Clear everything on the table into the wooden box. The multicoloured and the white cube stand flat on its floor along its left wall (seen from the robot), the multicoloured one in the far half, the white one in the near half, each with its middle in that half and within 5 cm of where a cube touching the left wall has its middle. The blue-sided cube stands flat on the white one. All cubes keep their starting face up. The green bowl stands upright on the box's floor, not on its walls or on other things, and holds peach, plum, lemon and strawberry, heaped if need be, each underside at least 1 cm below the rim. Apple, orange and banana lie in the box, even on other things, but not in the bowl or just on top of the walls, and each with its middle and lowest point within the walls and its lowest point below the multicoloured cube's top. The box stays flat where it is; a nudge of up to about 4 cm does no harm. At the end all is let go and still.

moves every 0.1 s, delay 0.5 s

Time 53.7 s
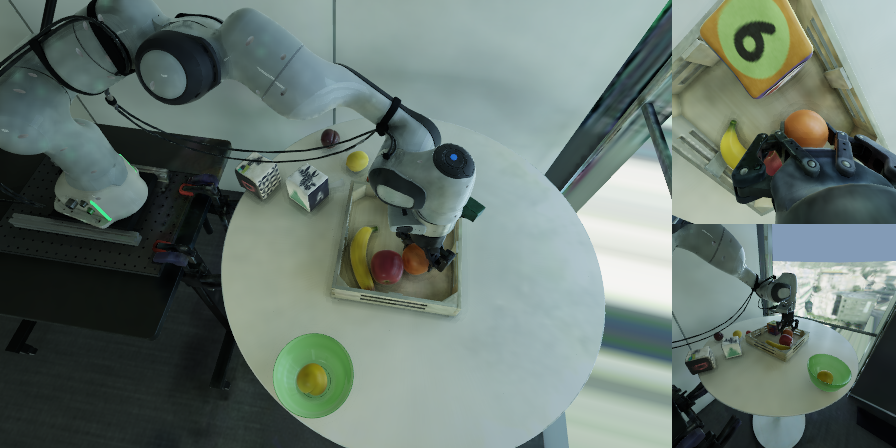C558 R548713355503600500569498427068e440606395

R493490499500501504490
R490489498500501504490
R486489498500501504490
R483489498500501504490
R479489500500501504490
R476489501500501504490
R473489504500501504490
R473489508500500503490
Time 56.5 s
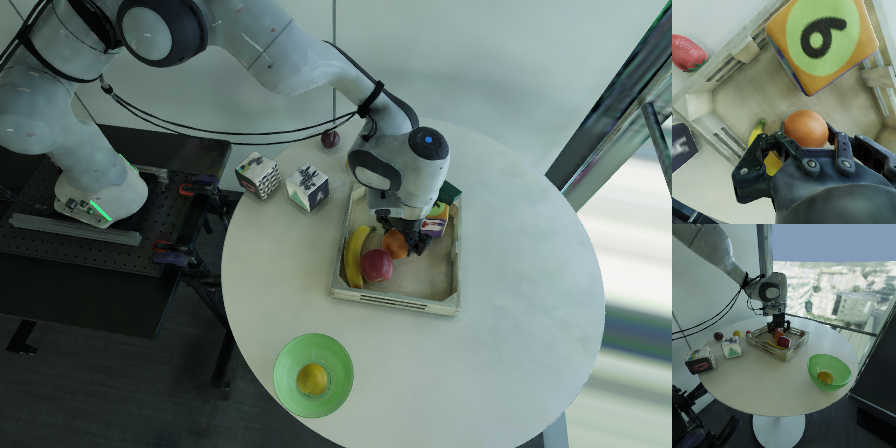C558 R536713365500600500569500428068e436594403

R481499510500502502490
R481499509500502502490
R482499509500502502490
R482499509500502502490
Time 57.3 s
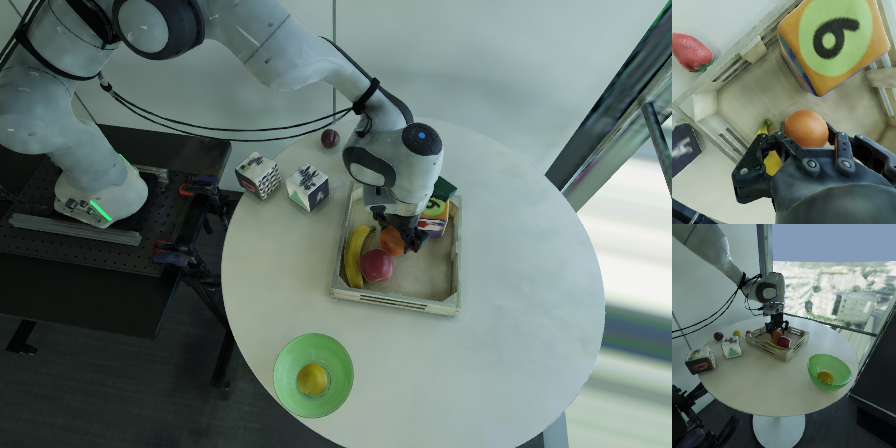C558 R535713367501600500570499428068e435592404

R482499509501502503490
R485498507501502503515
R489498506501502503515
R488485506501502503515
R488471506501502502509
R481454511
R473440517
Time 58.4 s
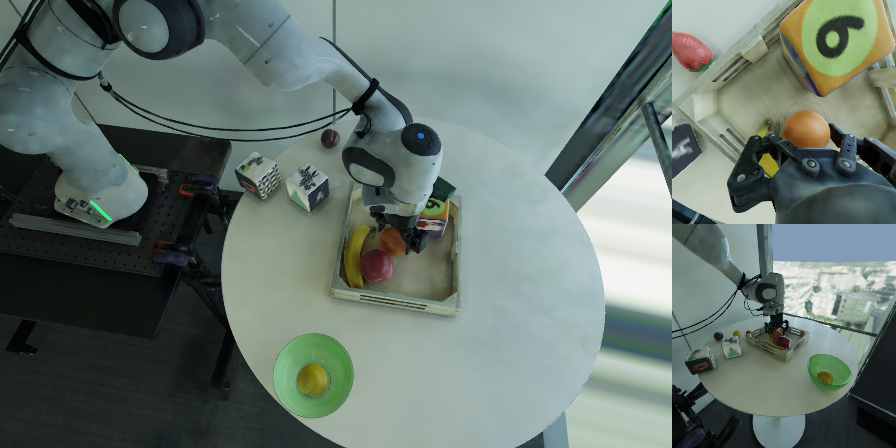C558 R535713367502600500570499428083e435591405

R439478528500501503500
R441480527
R442481527
R442480527500501501500
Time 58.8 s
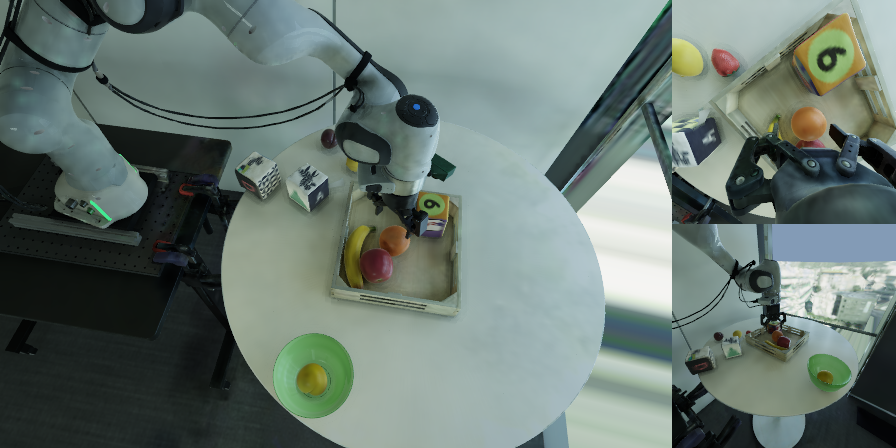C558 R531701372503600500571498429088e429582408

R443480527
R443480527500500500500
R443480527
R443481527
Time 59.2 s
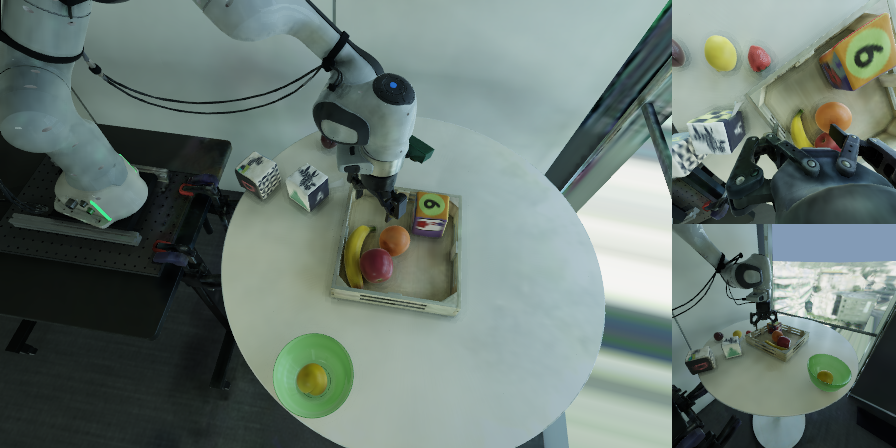C558 R520698381500600500571500430088e421573411

R443481527501500500500
R445482526
R455484520
R458485517
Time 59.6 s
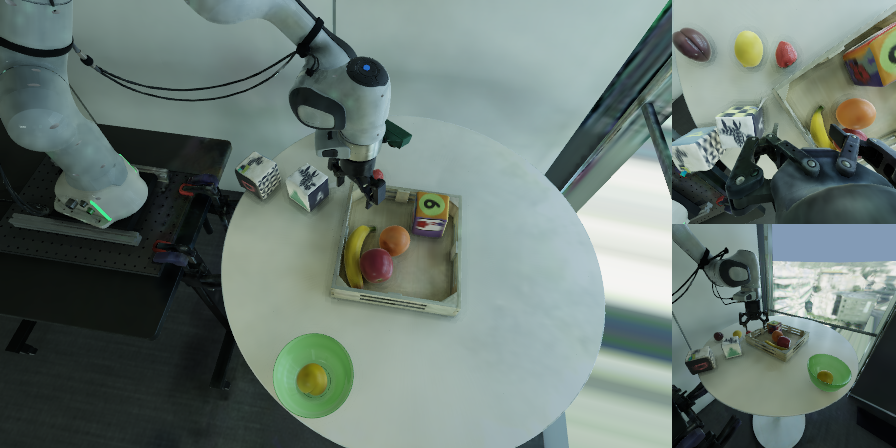C558 R509696389499600500572500431088e413565413

R462486515501501500500
R463487514
R466487513
R469488512
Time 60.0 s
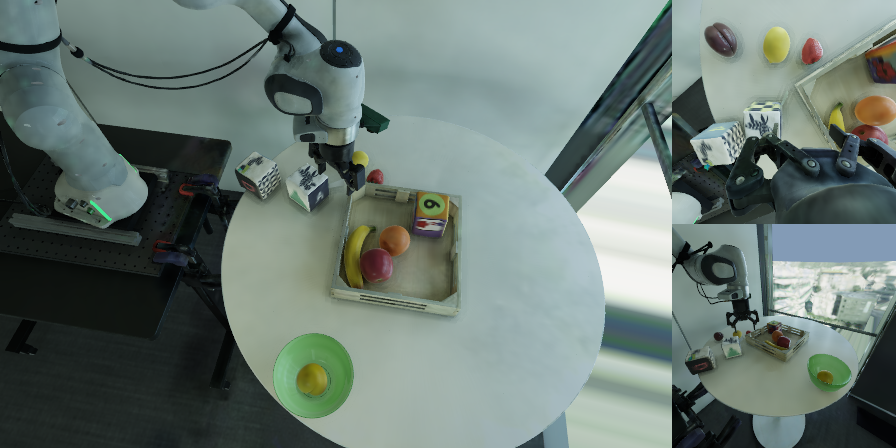C558 R498694396499600499573500432088e405559413

R472489510
R474489508
R475490508501500500500
R476490508
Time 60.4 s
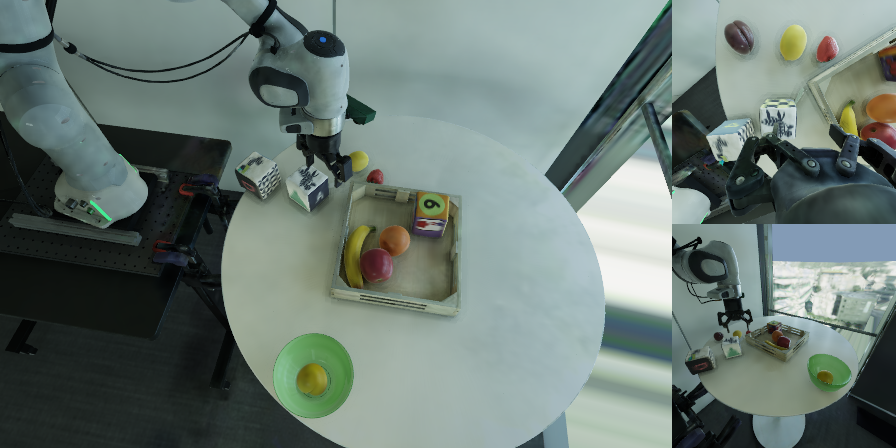C558 R492692400499600499574500432088e399555411

R476490508
R479491506
R481491504
R483492503
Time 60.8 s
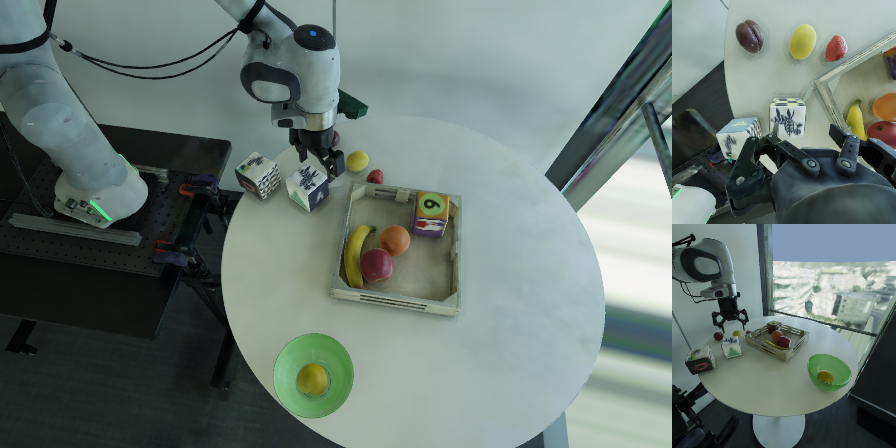C558 R488692403499600499574500433088e396554410

R484492502
R485492502
R485492502
R487492503
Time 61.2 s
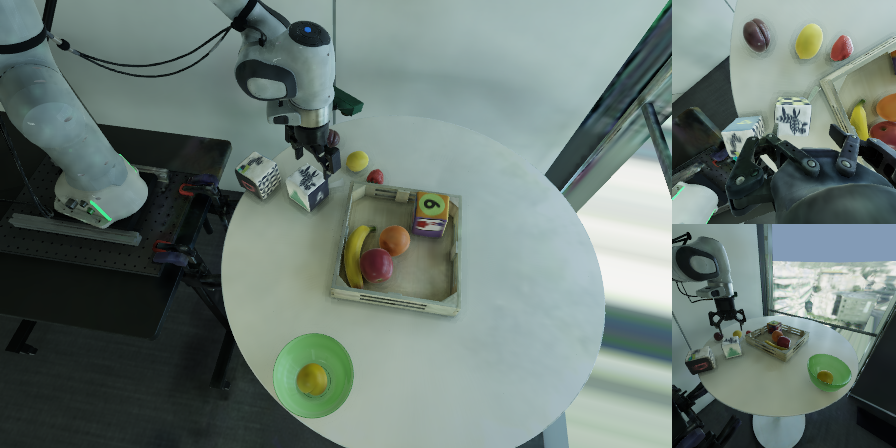C558 R486691405499600499575500433088e394553409

R491493503
R496494502
R499497501
hold
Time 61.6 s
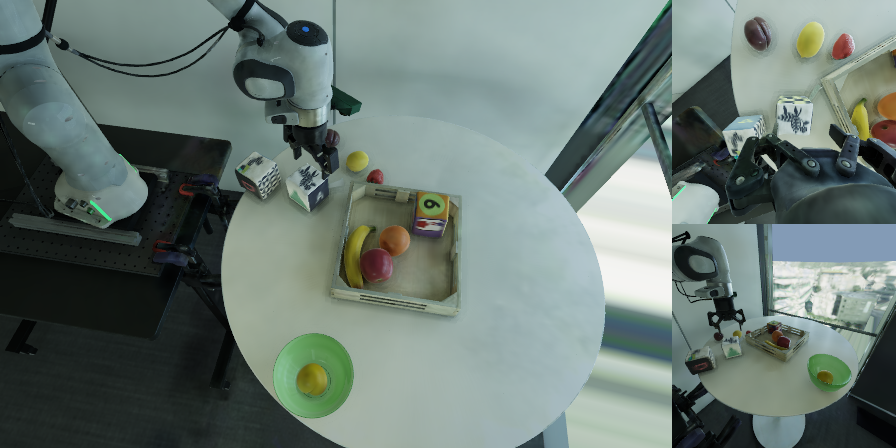C558 R484691405498600499574500433088e393552408

R503501499
R503502499
R503502499
R503502499
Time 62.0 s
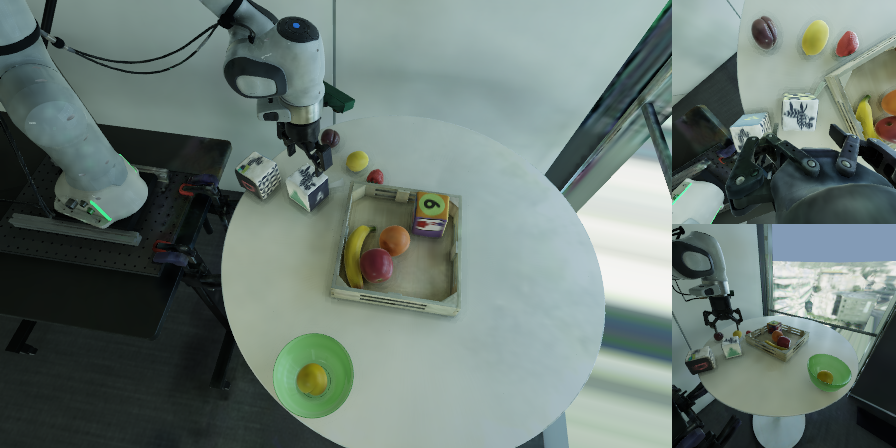C558 R481689405499600500574501432088e390550406

R503502499
R503502499
R503502499
R503502499
R503502499
R503501500
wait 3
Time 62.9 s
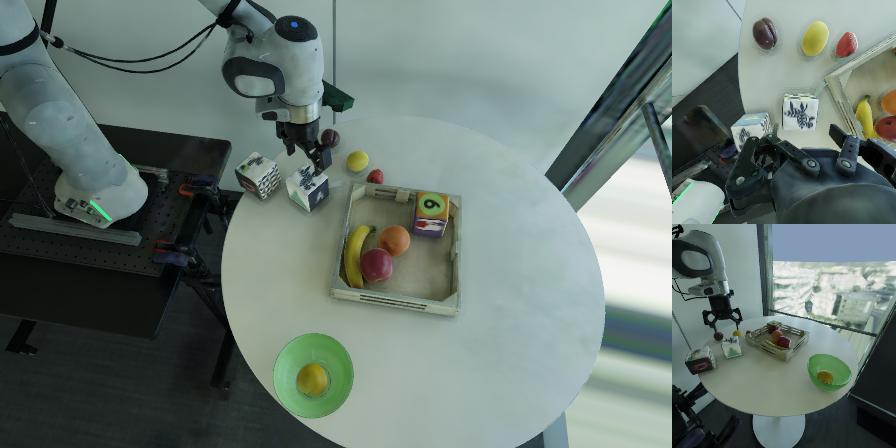C558 R481689405499600501574501432088e389550406

hold
R498500501
R498500501
R499509501
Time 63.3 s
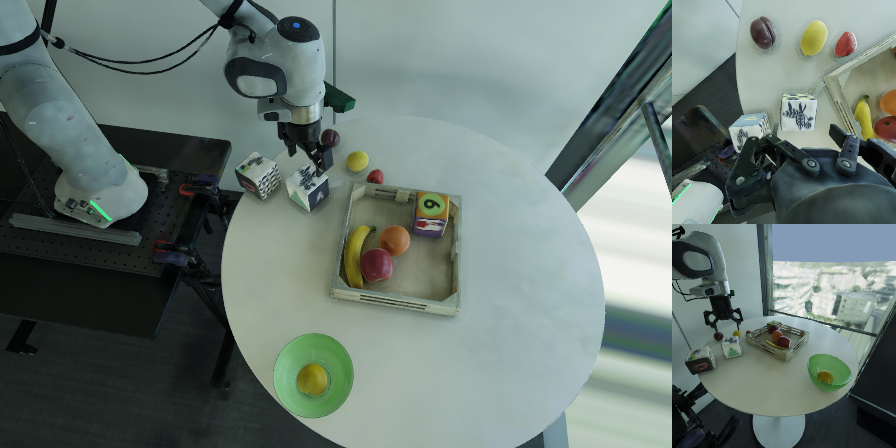C558 R482689405499600500574500432088e390551406

R500519501
R501529501
R501535500
R501530497
R501527496
R502522496
R503519497
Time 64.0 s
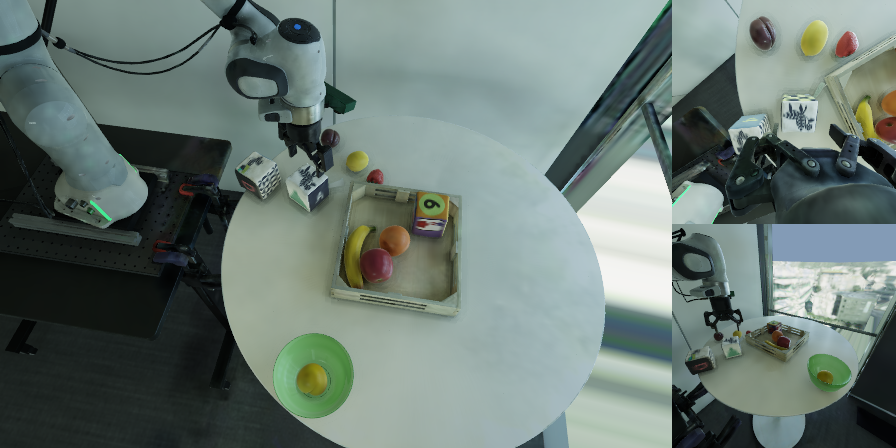C558 R482691406499600500573501432088e391551408

R504516497
R504513497
R503511497
R502510497
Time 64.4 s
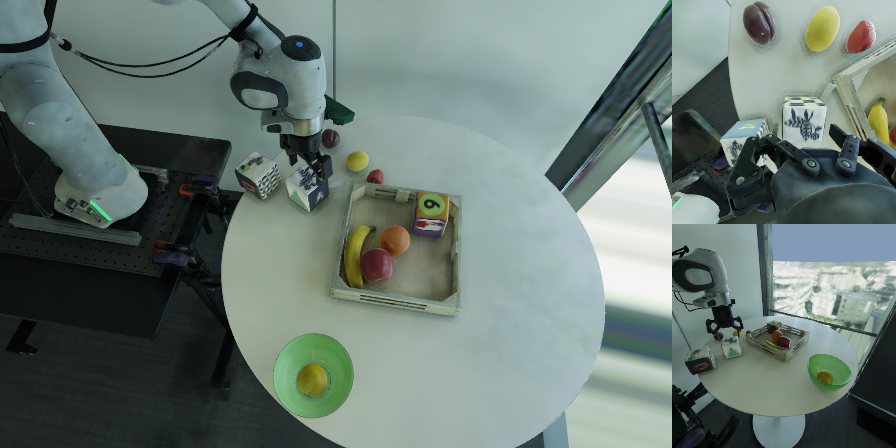C558 R481700406498600499573501432088e397555412

R501510497
R501510497
R501509497
R501506497
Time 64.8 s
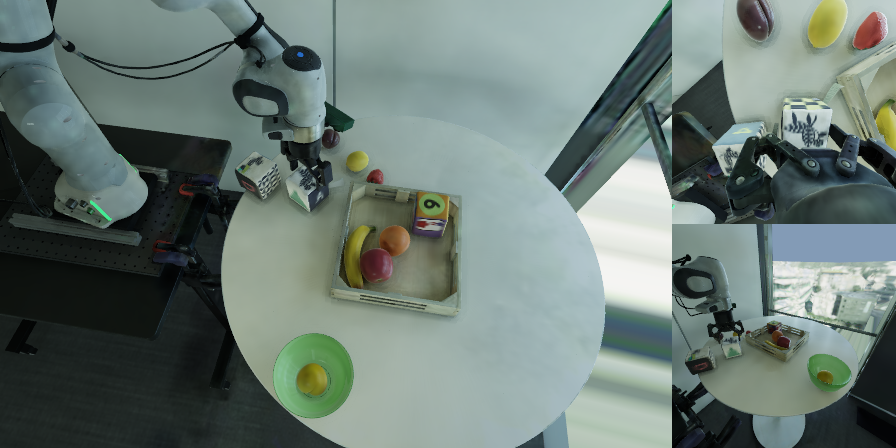C558 R481705406498600499573500432088e400557415

R502504498
R502502498
R502501498
R502500498501500499460
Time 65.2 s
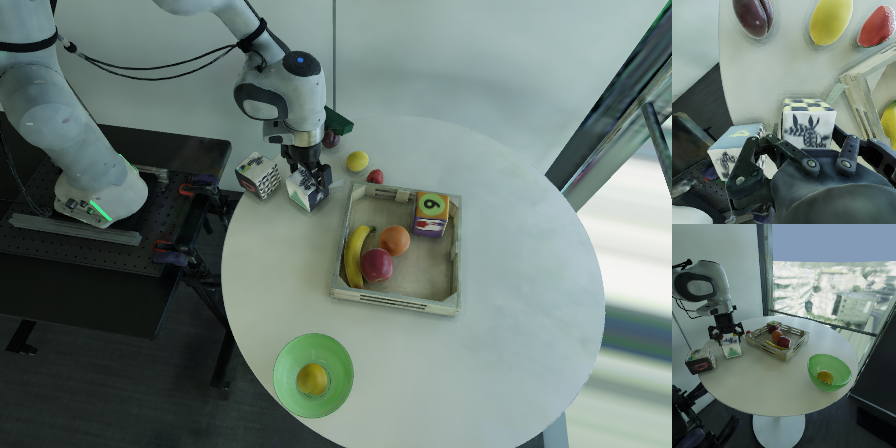C558 R481707406498600499573501432088e402558415

R502500498501500499460
R502501498501500499460
R501501499501500499460
R500501499501500500460
